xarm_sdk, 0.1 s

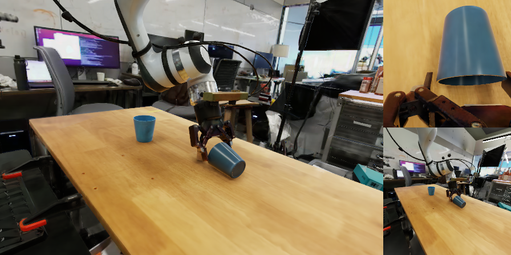R 584 -164 27, -6 -49 -87, -99 13 0, 87. Camera 128 -515 298, 66 68 -31, 73 -67 8
arm.set_servo_cartesian([584.5, -164.5, 27.4, -179.8, -29.6, -97.5])
arm.set_gripper_position(845)

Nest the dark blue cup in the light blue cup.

arm.set_servo_cartesian([583.2, -164.0, 29.7, -180.1, -30.0, -97.5])
arm.set_gripper_position(458)
